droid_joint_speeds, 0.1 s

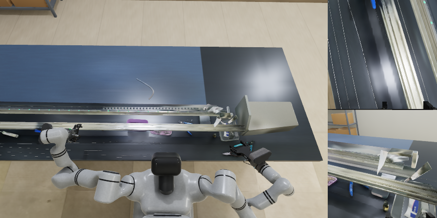R joints -23 100 -28 -99 -86 -101 118, 240 -413 148, 76 33 -56, 38 -92 -2, 66. L joints -13 -75 43 99 127 121 -249, 302 495 172, 37 7 -93, 90 -26 34, 66. Camera -95 26 1254, 45 -2 -89, 0 -100 2

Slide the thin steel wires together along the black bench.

[0.00, 0.00, 0.00, 0.00, 0.00, 0.00, 0.00, 0.00, -0.18, 0.32, 0.07, -1.20, 0.13, -0.01, 0.00, 0.00]
